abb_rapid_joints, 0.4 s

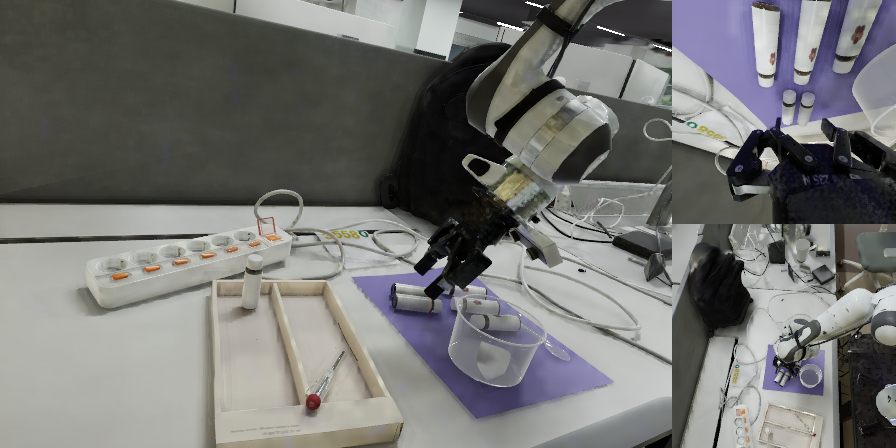R joints -46 36 25 -127 41 154 -129, 518 -118 49, 21 45 -87, -91 42 0, 73. Camera 78 330 350, 80 -48 -36, -45 -88 18
MoveAbsJ [-45.7,35.7,24.9,-126.6,41.0,153.6,-129.4], vmax, fine, tool0;
g_MoveTo 73.0;

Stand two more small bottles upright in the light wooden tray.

MoveAbsJ [-45.5,39.9,24.9,-124.5,40.4,155.3,-131.1], vmax, fine, tool0;
g_MoveTo 73.2;
